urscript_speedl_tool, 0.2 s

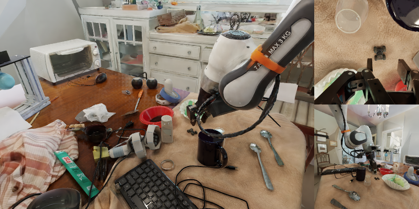R 148 432 598, -14 96 24, -91 -3 -41, 44. Camera 518, -1 51 86, 100 2 0

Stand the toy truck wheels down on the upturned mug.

speedl(in_tool([-0.007, 0.003, 0.070, 0.05, -0.02, -0.01]), a=5)
rq_move(128)
